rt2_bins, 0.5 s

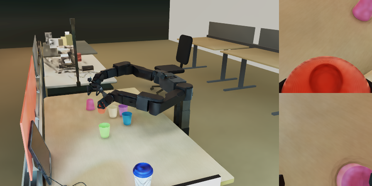R 710 -256 143, 48 51 -71, 61 -78 -16, 89. L 699 44 167, 37 -69 -62, -79 -59 19, 76. Base. Camera 1054 1737 878, -33 -88 -34, -93 36 0

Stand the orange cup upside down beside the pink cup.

0 105 174 152 191 104 146 25 109 124 155 59 114 116 75 128 128 128
